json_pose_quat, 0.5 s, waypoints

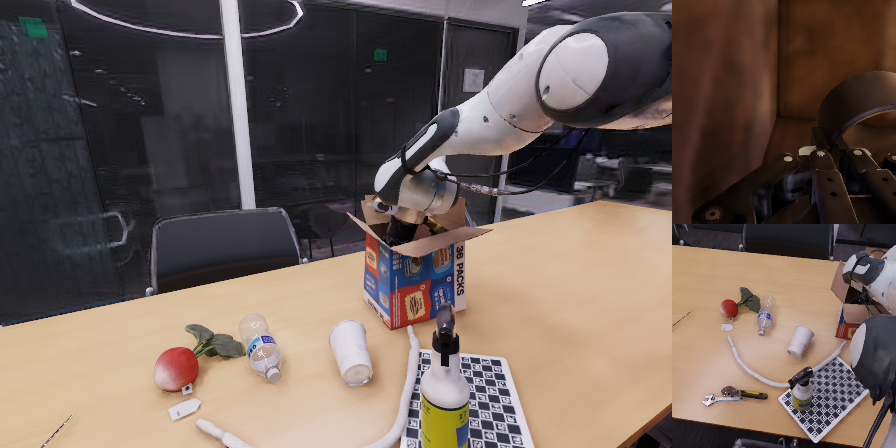R 758 -14 105, 18 19 -96, -98 4 -18, 8. Camera 56 434 501, 88 -38 -29, -40 -92 -2
{"arm": {"position": [0.758, -0.014, 0.105], "rotation": [0.134, -0.692, 0.710, 0.005], "gripper": 0.008}}

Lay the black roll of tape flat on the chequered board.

{"arm": {"position": [0.744, -0.029, 0.311], "rotation": [0.119, -0.690, 0.714, 0.013], "gripper": 0.000}}
